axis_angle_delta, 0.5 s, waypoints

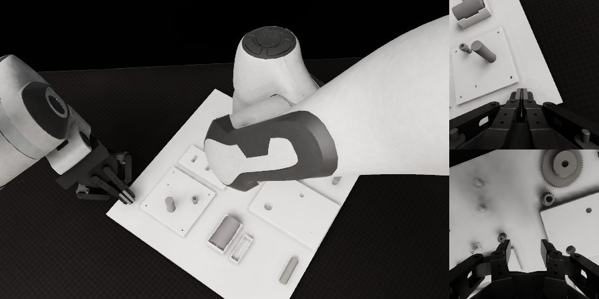R 534 -60 68, 1 -1 -100, -80 -60 -1, 41. L 481 194 30, -28 -47 -84, -58 78 -24, 1. Camera 156 5 771, 50 -1 -87, -2 -100 0

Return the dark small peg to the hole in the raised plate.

right position: -3.8 5.6 0.3; rotation: 0.04 0.04 -1.00 17.6; gripper: 5.2
left position: 0.2 -0.1 -1.2; rotation: 0.27 -0.93 -0.24 0.3; gripper: 0.0
